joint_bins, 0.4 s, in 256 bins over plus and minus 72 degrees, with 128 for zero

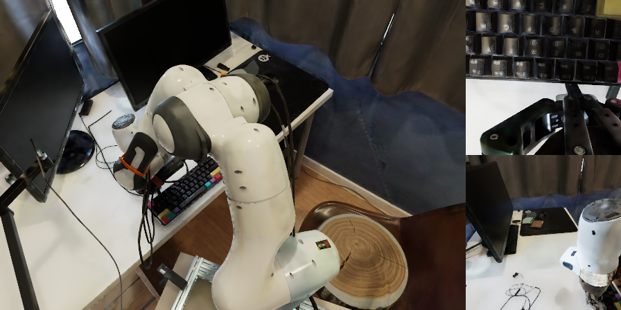R joints 44 33 17 -123 -21 146 10, 467 -240 22, -11 4 -99, 36 93 0, 0. Camera 0 207 1044, 22 -55 -81, -93 -36 -1

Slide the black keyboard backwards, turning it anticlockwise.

104 112 134 113 127 132 81 117
